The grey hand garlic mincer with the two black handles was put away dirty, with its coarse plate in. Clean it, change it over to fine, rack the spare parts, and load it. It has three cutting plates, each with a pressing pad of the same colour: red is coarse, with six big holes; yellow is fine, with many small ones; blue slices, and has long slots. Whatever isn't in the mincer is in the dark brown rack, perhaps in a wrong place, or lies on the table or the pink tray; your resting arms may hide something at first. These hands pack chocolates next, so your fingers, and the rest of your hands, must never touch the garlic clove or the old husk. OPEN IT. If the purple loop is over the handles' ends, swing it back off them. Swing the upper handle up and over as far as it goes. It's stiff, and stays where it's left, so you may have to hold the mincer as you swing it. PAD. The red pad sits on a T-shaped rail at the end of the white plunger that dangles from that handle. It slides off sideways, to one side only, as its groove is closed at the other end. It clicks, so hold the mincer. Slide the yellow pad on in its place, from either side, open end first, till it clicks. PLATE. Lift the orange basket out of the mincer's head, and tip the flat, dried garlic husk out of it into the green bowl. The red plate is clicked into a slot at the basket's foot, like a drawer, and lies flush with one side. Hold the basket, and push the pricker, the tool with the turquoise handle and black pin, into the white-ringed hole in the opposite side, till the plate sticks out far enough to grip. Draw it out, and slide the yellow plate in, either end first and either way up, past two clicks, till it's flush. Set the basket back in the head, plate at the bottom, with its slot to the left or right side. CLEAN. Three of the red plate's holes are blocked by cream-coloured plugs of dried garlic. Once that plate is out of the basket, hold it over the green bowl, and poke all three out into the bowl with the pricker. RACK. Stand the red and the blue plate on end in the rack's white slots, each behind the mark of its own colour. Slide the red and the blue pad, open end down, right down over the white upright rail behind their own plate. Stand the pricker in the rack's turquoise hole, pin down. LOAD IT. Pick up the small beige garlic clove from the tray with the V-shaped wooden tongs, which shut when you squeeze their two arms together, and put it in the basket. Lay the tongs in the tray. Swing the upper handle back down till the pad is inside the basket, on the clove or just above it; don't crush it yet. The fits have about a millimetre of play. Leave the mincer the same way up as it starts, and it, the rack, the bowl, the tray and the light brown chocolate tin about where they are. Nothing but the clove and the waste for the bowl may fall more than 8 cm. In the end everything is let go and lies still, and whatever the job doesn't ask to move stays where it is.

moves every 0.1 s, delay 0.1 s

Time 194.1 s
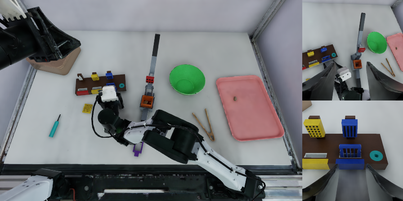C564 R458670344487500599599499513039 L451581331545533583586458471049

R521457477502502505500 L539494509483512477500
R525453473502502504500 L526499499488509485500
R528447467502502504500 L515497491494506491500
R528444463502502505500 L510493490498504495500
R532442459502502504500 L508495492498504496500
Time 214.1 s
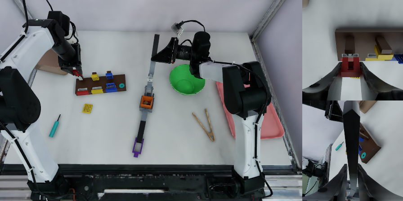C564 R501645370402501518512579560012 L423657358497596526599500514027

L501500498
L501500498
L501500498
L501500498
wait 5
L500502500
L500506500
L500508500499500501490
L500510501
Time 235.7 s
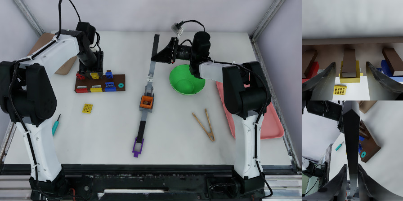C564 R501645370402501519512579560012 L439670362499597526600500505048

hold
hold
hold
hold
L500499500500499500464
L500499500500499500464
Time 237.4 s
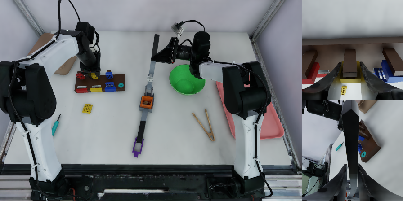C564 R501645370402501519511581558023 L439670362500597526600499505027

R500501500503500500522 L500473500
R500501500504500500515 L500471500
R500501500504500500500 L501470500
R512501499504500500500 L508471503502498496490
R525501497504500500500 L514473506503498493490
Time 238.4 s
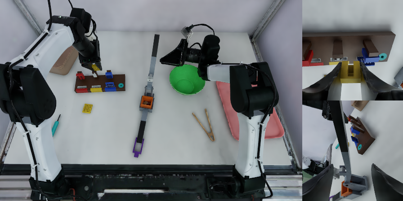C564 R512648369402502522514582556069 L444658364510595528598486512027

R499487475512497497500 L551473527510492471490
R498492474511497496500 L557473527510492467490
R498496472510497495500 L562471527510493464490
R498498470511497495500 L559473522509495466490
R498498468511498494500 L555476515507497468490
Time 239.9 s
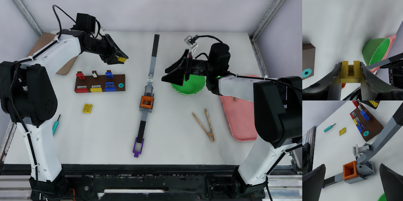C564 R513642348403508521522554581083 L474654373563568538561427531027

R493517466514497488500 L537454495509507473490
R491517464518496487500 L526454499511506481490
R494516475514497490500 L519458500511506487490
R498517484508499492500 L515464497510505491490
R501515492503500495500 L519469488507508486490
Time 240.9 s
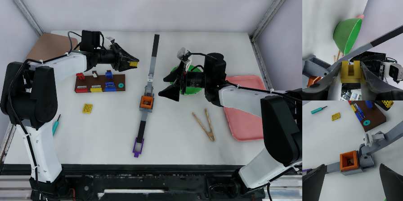C564 R510648337404518520525531592083 L487651366586540531529410533027

R488531477515494487500 L518481477506513483490
R489533481515494487500 L516485476505513485490
R492531486513495488500 L514490476504513487490
R493531488511496489500 L513495476503513488490
R494531488509496490500 L512500476502513489490
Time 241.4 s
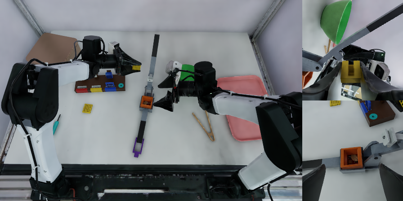C564 R504655331405526518521510597083 L490648359594525523517407531027

R494533487507496490500 L511504477502512490490
R497530489504497492500 L510506478501511492490
R500527490500498493500 L510506480501510493490
R503523491498499495500 L509503483502509494490
R503521491497499496500 L509503484502509494490
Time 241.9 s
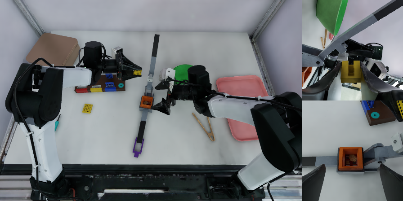C564 R502658330406530518518497598083 L491650354597517516511406532027

R503520490496499496500 L508504485502508495490
R503520490495499497500 L508505485501508496490
R502518491495499497500 L508505485501507496490
R501512493497499498500 L508505485501507496490
R500505496 L507506485501507496490
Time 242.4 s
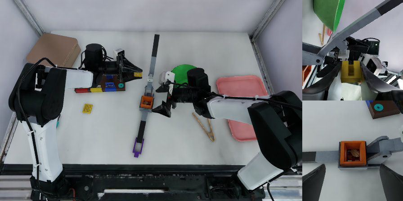C564 R503663328407533517518499598083 L492650352598513512509406532027

L507506486501507496490
R499498500 L507506486501507497490
R500498501 L507506486502507497490
R500498501 L507506485502507497490
R500498501 L507507485501507497490
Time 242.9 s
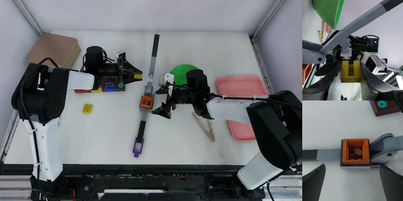C564 R503664328407534516517500598083 L492651351599510509507406532027

R500498501 L507506486501507497490
R500498501 L507505488501506498490
R500498501 L506504489502505498490
R500498501 L506503490502505498490
L506504490502505499490
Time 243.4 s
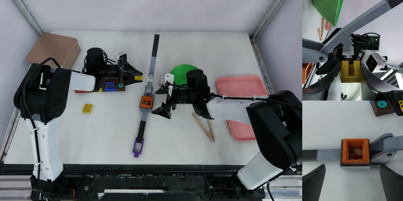C564 R503664328407534516517500598083 L492652350599509508506406533027

R500498501 L506504491502505499490
L505504492501504499490
L503503495
R500498501 L501501498
hold
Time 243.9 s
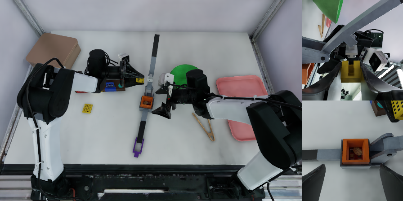C564 R503664328407534516517500598083 L494653347600508503506405531027

hold
hold
R499498501
hold
R499498501
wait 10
R498503502
R496507504
R495513504
R494517505
R494519504
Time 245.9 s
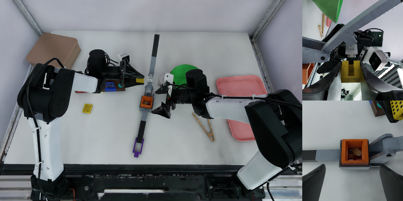C564 R502665328407534516517500599083 L494653347600507503506405531027

R495516503
R495513504
R496512504
R497513503
R497514502
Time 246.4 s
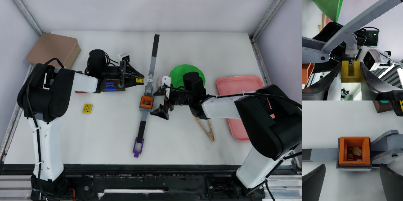C564 R501669329407534516516500599083 L494653347600507503506405531027

R497512501
R498509501
R499507500
R499507500
R500507500
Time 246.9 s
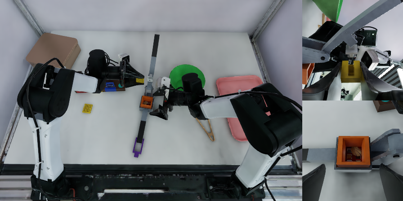C564 R500671329407533516516499599083 L494653347600507503506405531027

R500507500
R500507499
R500505499
R500503498
R501502498
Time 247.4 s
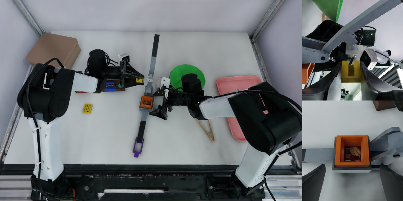C564 R500672329407533517517499598083 L494653347600507503506405531027

R501502498
R501502498
R501502498
R501502498
R501502498
R501502498
R501502498
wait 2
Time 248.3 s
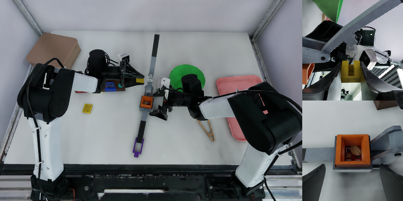C564 R500673329407534517518499598083 L494653347600508503506405531027

hold
hold
R500500500501500500461
R500500500501500500461
R500500500501500500473
R500500500501500500487
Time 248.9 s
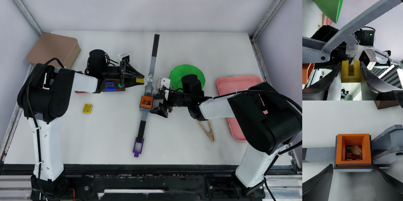C564 R500673329407534517518500598058 L494653347600508503506405531027

R500500500501500500487
R500500500501500500487
hold
hold
hold
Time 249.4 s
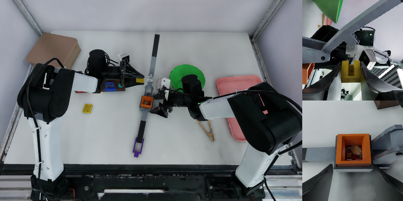C564 R500673329407533517518499598058 L494653347600508503506405531027

hold
L503500499
L506500499501502500490
L508500499
L509500498502503499490
L509499499502503499490
L507499500502502499490
L505499501502502499490
L504499502503501499490
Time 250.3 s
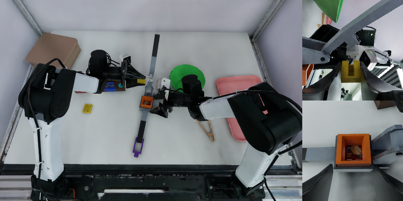C564 R501673329407533517518499598058 L495653346600508502507406532027

L504499502503501499490
L504499502503501499490
L504500502503501499490
L503501501
L502502500
hold
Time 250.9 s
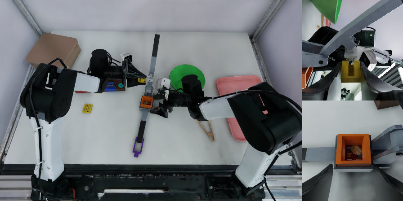C564 R501673329407533517518499598058 L496652347600507502506405530027

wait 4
L500499500
L501499500
L502499500
L503500500
L503500499
L503500499
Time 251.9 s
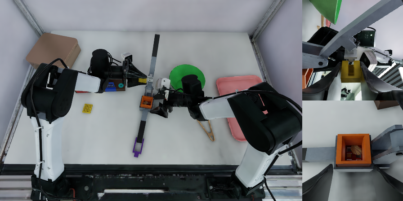C564 R501673329407533517518499598058 L497652347600507501506405529027

L503501500
L503501500
L504501499
L504501499
L504501499
L503501499
L502501499
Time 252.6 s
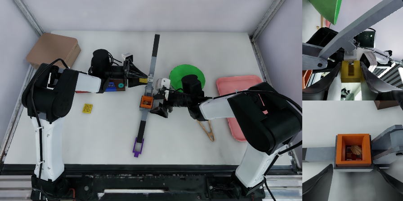C564 R500673329407533517518499598058 L497652347600507502506405530027

L502501499
L502501499
hold
hold
hold
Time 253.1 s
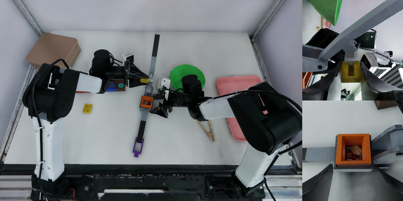C564 R500673329407533517518499598058 L498653347600507502506405530027

hold
L502500499500501500490
L505500498
L505499499
L507499498
L509499498
L508500498
L509499498
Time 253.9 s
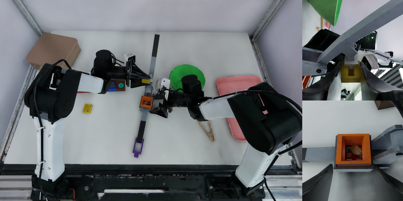C564 R500673329407533517517499598058 L500653346600507501506405530027

L511500498
L511499498
L512500498
L511499498
L509499498
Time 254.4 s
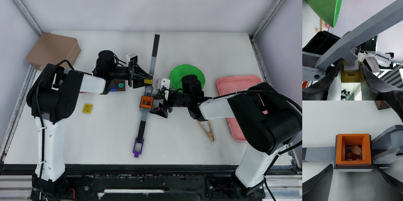C564 R500673329407533517517499598058 L502653346600507501506405530027

L507499499
L504500499
L503500500
L503500500
L503500499
L503500499
L503500500
L503500500
L503500500
L502500499
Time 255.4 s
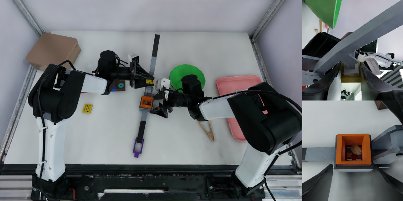C564 R500673329407533517517499598058 L504653346600507501506405530027

L502500499
R500500500499500500514 L502500499499500500516
R500500501500500500512 L502500500499500500516
R500500500499501500510 L501500499499500500514
R500499498495501501500 L496503502
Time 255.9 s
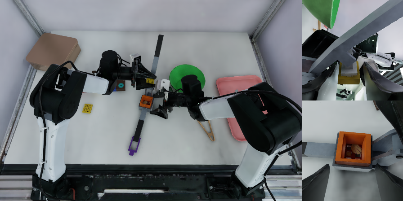C564 R501673329408534518517494598069 L506652344600506499506404529041

R499499497494501502500 L491504506498498501500
R499499497494501502500 L490504506498497501500
R499499497494501502500 L491504505
R499499498496500501521 L492504504
R499499498497500501521 L493504503
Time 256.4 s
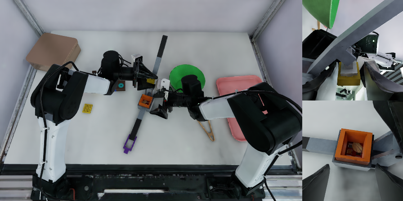C564 R501673329408534518518497598072 L507651344600506499506404529041

R499499499499499501515 L481502501
R499499499 L469501500
R504493499 L471499499501500501500
R509488500500500500500 L479493498504501500500
R508475499 L490490493505503500500
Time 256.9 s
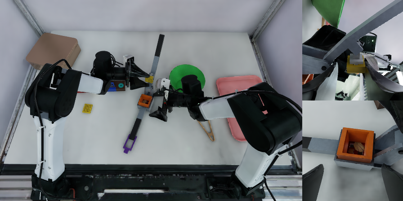C564 R500673328407534517517500598089 L497654348600508505506406533042

R505463497 L496489490504504500500
R504462497501501499500 L496488491504504500500
R503470498500502499500 L495488491504503500500
R504483498498504497479 L494487492505503500500
R505489500497505497479 L494487493505502500500
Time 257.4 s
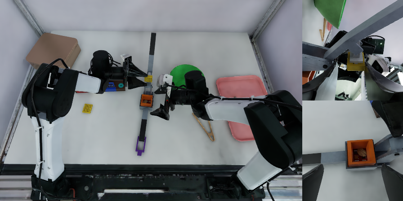C564 R502664327407534517518500598086 L497655348599509505507405532042

R505489501498507496485 L494486494506502500500
R505486501499508496500 L494486494506502500500
R505486500499508496500 L494485495506502500500
R505488498498508496500 L493485496506501500500
R506491497497509495500 L493484496506501500500
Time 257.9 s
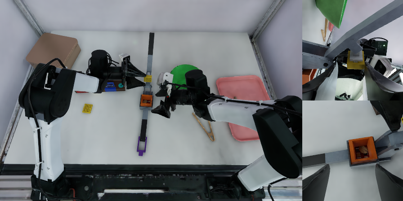C564 R503661326410537521523504597069 L495654348599510506508405530042

R507493496496510495500 L493484496507501500500
R508493494495511494500 L494483497507501500500
R510493494495511493500 L494482497507501500500
R510493492494513493500 L495481498507500500500
R511493492494514492500 L495481498508500500500
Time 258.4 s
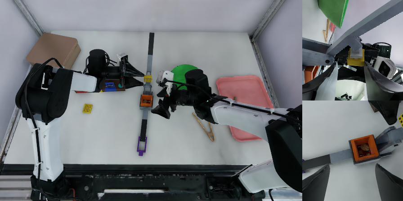C564 R503658324413542526531507595069 L493655349599511508509405529042

R512492491493516491500 L495480498508500500500
R513492490492518490500 L495479499509499500500
R515492489490521489500 L493478501510499501500
R515490489490524489500 L492477502511498501500
R515488489490530487500 L490476504512497502500
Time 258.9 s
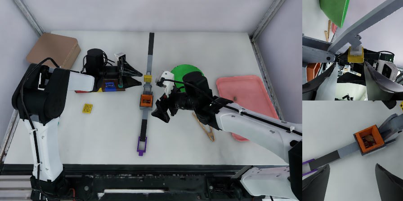C564 R505655319422552534546513588069 L491654349599513510510404528042

R514485491491534486500 L488475505512496502500
R512485498495529489500 L487475505513496503500
R513487505498523492500 L486476505513495503500
R514492509500516495500 L485477505514495504495
R511491509502511496500 L485478504514495504495
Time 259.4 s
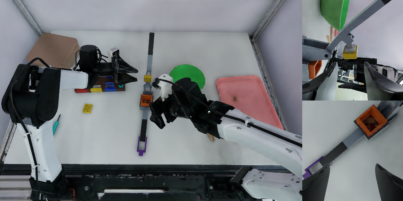C564 R506654313439566544568515572069 L486651352597515517512403521042

R506487509504508498500 L484478504514495504500
R504486509505506499500 L484478504514495505500
R500485504505516496500 L484478504514495505500
R499488499503526494500 L484478504514495505500
R499493497502523494500 L489480501512497504500
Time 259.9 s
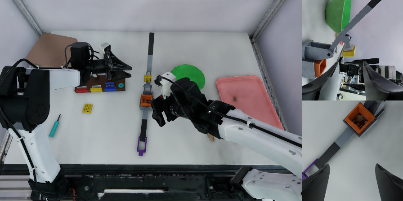C564 R508652314448567552577511563069 L480649355595519526516402513038

R505500500500517495500 L494483499510499503500
R512507505499512496500 L499484497508501502500
R511508505499507496500 L501485496507501501500
R507506504499504497500 L501483497506501500500
R505506504500502498500 L501482497507501500500
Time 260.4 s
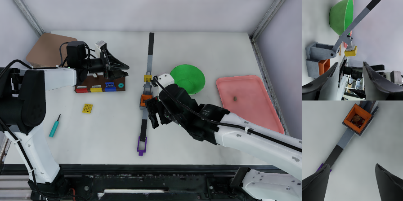C564 R507650312458568560586507551069 L477649356593521529519402509038

R503505503 L501483497506501500500
R502505503 L501488497505501500500
R500504501 L501495498
R500503501 L501502498
L501505499
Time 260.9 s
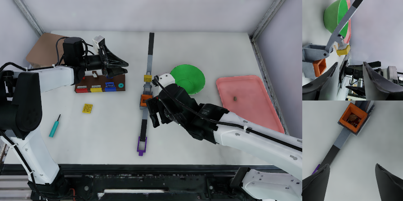C564 R508651313461569561587506549069 L477643356593519530519402502038

L501504499
L501503500
L500503500
L500503501
L500503500
L500502500
L500502500
